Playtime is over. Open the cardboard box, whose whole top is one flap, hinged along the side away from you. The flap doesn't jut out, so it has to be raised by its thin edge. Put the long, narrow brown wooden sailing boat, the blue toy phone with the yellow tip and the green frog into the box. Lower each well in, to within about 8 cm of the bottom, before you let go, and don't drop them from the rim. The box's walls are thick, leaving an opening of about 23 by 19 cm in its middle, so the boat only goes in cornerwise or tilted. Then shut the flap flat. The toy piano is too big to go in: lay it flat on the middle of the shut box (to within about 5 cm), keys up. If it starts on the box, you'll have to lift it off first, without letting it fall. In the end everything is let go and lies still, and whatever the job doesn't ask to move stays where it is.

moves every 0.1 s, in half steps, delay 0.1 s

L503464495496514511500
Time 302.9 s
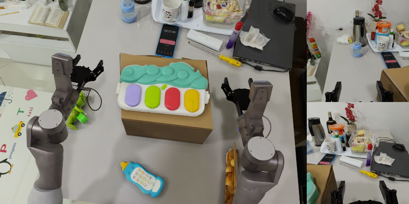C567 R563676348502526596600500498070e553702217 L443674366524525594597503475071e413701239

L506428489493528522500
L508404472495538532500
L515416456492544537500
L526448431490544539500
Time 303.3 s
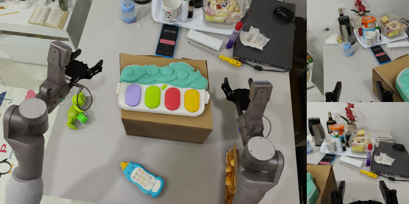C567 R563676348502526596600500498070e553702217 L447663360540536584587514452071e398691249

L526474414491542541500e347354513
L533512399491542541500
L541530389490542537500
L550540383489542535500
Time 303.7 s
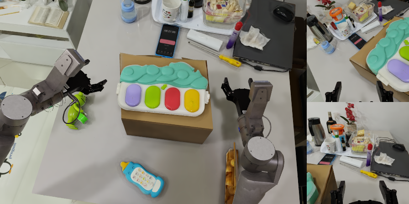C567 R563676348502526596600500498070e553702217 L455660342553554565562528427071e372667252

L549540385489542535500e461414500
L549540385489542535500e474420512
L547538385491542533500
L549538385491542533500
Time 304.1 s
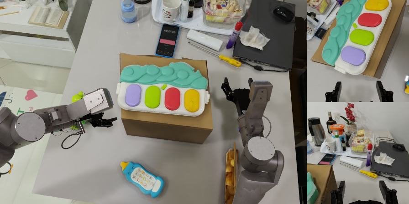C567 R563676348502526596600500498070e553702217 L465669318555572543529532410071e365651254

L549542385489542533500
L544552394490544537500
L542564401490548537500
L539580414488550537500
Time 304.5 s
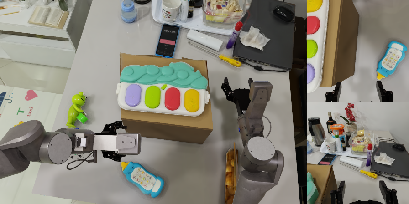C567 R563676348502526596600500498070e553702217 L475679295545587520493526404071e369638264

L536592422488550537500
L528606443487546536500
L522616452485546536500
L512602473488536529500e586474555
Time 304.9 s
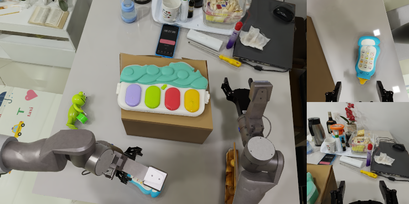C567 R563676348502526596600500498070e553702217 L482698281525597500456511411071e384632278

L507582484491528523500e572476540
L500544500497512513500
L498516500499502506500
hold
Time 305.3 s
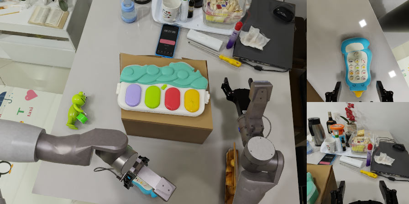C567 R563676348502526596600500498070e553702217 L483712278512599491442500419071e396629286

hold
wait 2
L504520499
L507540494
L506550489
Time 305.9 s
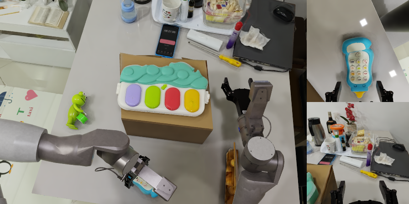C567 R563676348502526596600500498070e553702217 L484714279512599493442501419071e397631286

L504550489
L503546493
L503544493
L503534493
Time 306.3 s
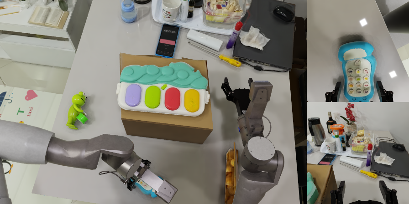C567 R563676348502526596600500498070e553702217 L485723278512599492442500418071e399636287

L501526494e507504503
L501514496e505496503
L500504500
hold
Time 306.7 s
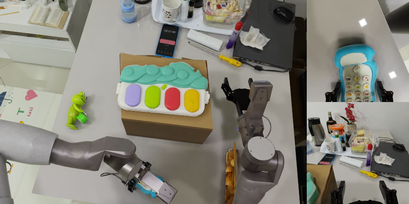C567 R563676348502526596600500498070e553702217 L485727277511599492442500418071e400637287

hold
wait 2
L500500500500502500460
L500500500500502500460
L500500500500500500460
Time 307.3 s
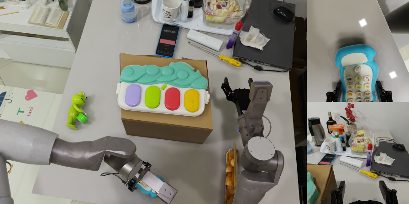C567 R563676348502526596600500498070e553702217 L485727277511599492442500419067e400637287

L500500500500500500460
L500500500500500500460
L486478503
L473456506
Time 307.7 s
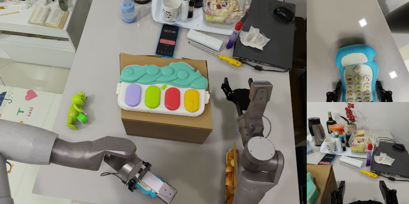C567 R563676348502526596600500498070e553702217 L484727277511599491442500419067e399636287

L442446517
L417450522
L389470528
L380488530
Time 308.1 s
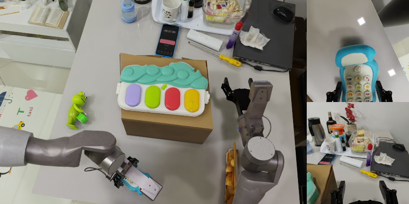C567 R563676348502526596600500498070e553702217 L472718280511599491441500419067e386629280

L373498530
L373498528
L381506526
L393516523
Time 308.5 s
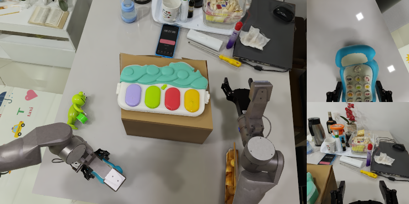C567 R563676348502526596600500498070e553702217 L447717286511599492440500420067e368626262

L420534517
L443546512
L472542502
L487532499
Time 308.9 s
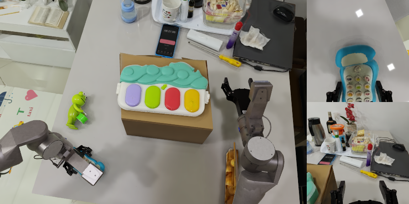C567 R563676348502526596600500498070e553702217 L433724289511599492441500419067e361629251

L497516497
L500506498
hold
hold
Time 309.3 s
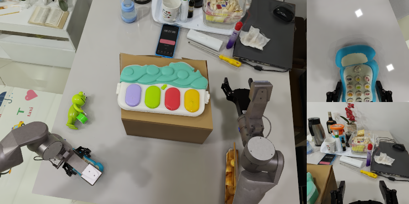C567 R563676348502526596600500498070e554702217 L432727289511599492442500419067e361630251

R495496495492486492482 L500500500500500500514
R488494490482474483482
R491484488478464474488 L499472504
R484480485475458471500 L498444509
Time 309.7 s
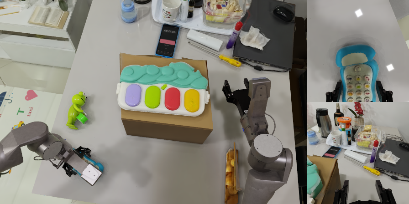C567 R561677346491535593599494512054e564698219 L431726289511599491442499419069e361629251

R493482485473458469500 L513422540502490498500
R491482486473458469500 L529418565501482496500
R495482487473458469500 L535414586502478498500
R495480487473458469500 L538414588500478498500
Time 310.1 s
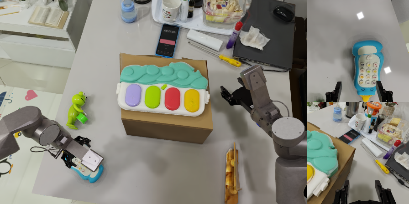C567 R556675342471556577587482546053e589681226 L435712296513599490449499414069e363626254

R497478488475458469500 L538416590500478498500e545448558
R495478487475458469500 L538416590500476500500e551440554
R495478489475458469500 L535414593500476502500
R492474490475458469500e507382558 L538414588500476500500
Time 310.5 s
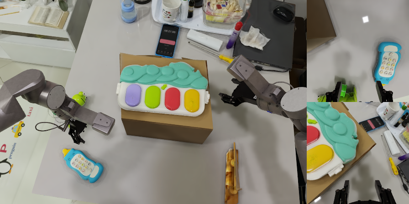C567 R553673338463577553563479575053e601656235 L443696313516598491463497407069e372617264

R490474490475458471500e501358553 L542416589500476498500
R490474490475456471500 L543418587500476498500
R496478491475458469500 L542422587500476498500
R494482491474458467500 L539428584500476500500
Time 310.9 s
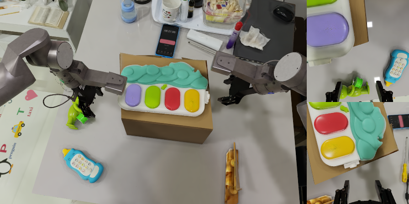C567 R548671334466591524532487594053e599630246 L452680329520598491479496402069e384608273

R492494493479466470500e422344537 L533454568500482502500
R496504499484474473500e419384534 L530476551500486502500e567468518
R505502505494490483500 L516492525500492500500
R505500505501498494500 L501496512
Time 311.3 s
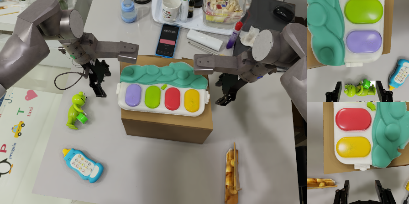C567 R545672332478597505509497600053e588606253 L459672341521598493491495401069e398599278

R503498503
hold
hold
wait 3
R494516499 L508512500500500500482
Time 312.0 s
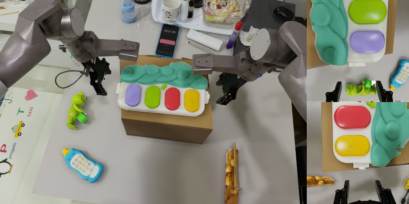C567 R545672333479598505508496600053e586604253 L459672342521598494491495400069e400598278

R488530501 L518526500500500500482
R485540499 L522538497498502500488
R487540499e486496509 L521540493
R485532499e483488508 L519534494e518500508
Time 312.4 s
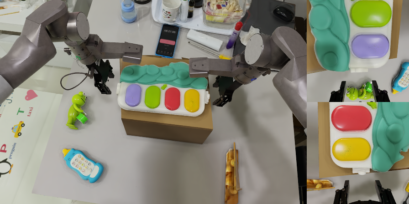C567 R543677333478597506508496600053e586605254 L461676342521598494491496400052e401600279

R490522500 L519528494e518496506
R486510501 L513516495
R485506499 L515508495
R492504500 L509506496
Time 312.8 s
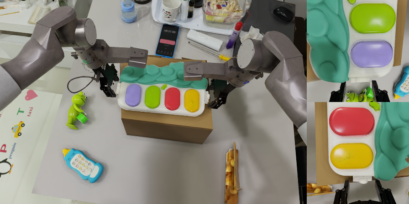C567 R541681333479598506508496600053e584604255 L464680342521597494491495401052e403600280

R496502499e490490502 L505504497
Re490490502 L503502497
L503502497
L503502497
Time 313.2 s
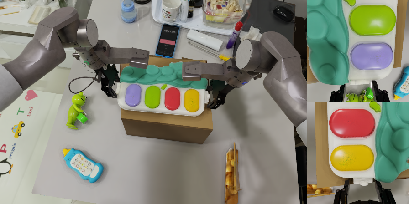C567 R540681333479598505508496600053e583603255 L465680342521598493491495401052e403600281

L503502497
L503502497
L503500497
hold
R498500500498498500460 L503500497500500500460
R498500500498498500460 L503500497500500500460
R498500500500500500460 L502500498500500500460
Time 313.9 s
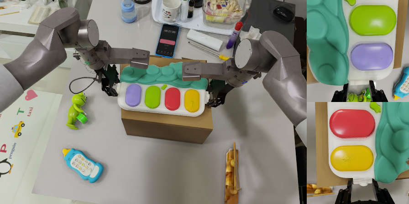C567 R540681333479598505508497600040e583603256 L465681342521598493491495400039e404600281

R498500500500500500463 L502500500500500500462
R498500500500500500463 L502500500500500500462
R500500500500500500463 L502500500500500500462
R496478493 L502478491
R495454485 L503454485
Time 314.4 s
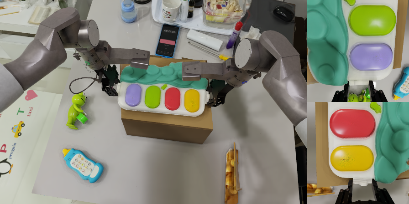C567 R540681333479598505508497600038e583602255 L465680341520598493491495401038e403599280

R494448452 L500448453
R491456422 L498456425502502498490
R490468396 L496470398
R490476388502500502490 L497476390
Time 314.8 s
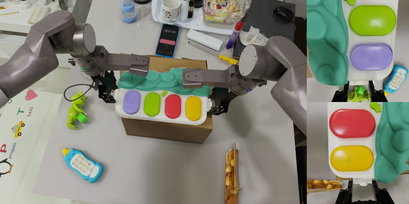C567 R540674321480598504508497600038e588598247 L465673330520598493491495401038e398595274

R489480382 L495480384500504498490
R489480382500502502490 L496480386
R489486384 L496486386
R489492384 L496492386
